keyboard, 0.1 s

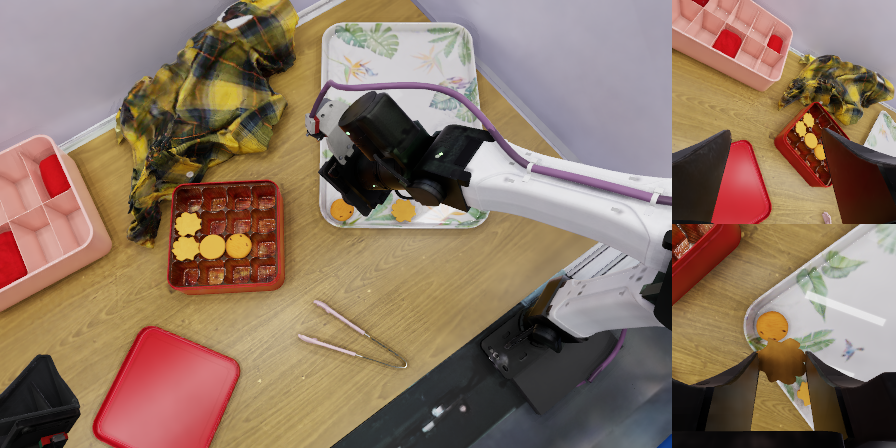R 25 649 264, -49 81 32, 55 0 83, 42. L -323 462 -37, -58 27 77, 60 -50 63, 84. Camera 752, -1 96 29, 100 1 0

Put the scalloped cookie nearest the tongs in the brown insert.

R> a10 r1 s5 q3 x11
